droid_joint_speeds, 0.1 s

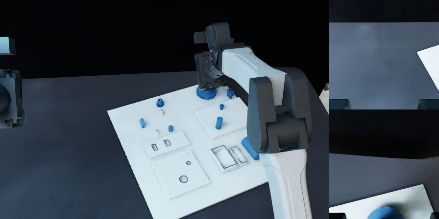R joints 4 142 122 -29 0 0, 604 -207 35, 65 5 -76, 7 -100 -1, 30. L joints 0 73 73 -42 1 1, 340 244 227, 74 -3 -67, -3 -100 1, 23. Camera -119 3 709, 69 -8 -72, -10 -99 1

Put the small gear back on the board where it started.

[0.00, 0.02, -0.03, 0.05, 0.01, 0.00, 1.00, 0.00, 0.00, 0.00, 0.00, 0.00, 0.00, 0.69]
